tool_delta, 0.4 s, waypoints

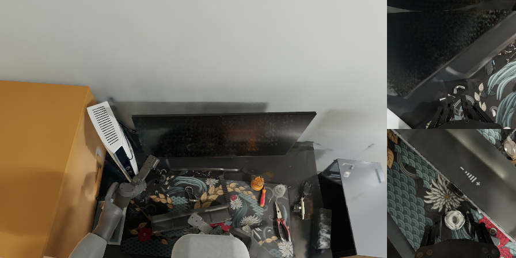R 58 1304 165, -35 90 25, 58 0 82, 44. L -139 1275 434, 41 68 61, 83 -1 -56, 14. Camera 1325, 1 89 45, 100 -2 0

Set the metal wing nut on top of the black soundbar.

R501502499501501501504 L500499500500500500499
